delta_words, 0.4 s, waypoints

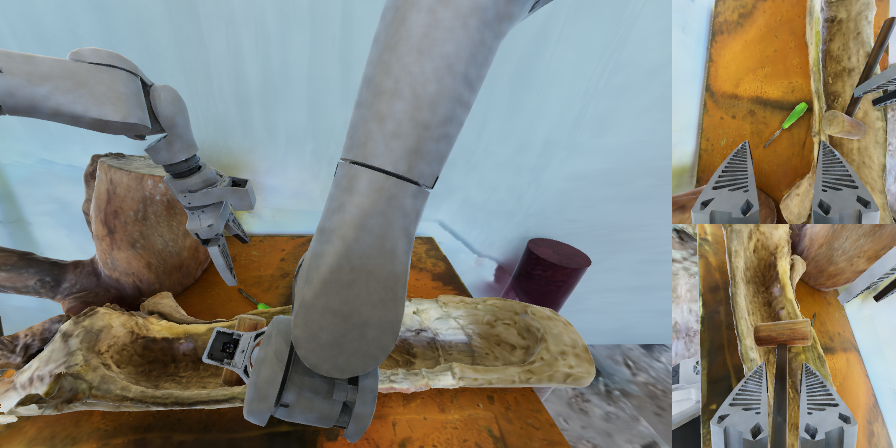R -116 455 281, -29 80 53, 20 -50 85, 62. L -228 368 462, 13 97 18, 8 17 -98, 119. Base. Camera 581, 0 50 86, 100 -1 0

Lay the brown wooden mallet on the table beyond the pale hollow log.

R left 14 down 26 away 20 tipleft 1 close 1 L right 0 tipaway 0 close 1 B500500500
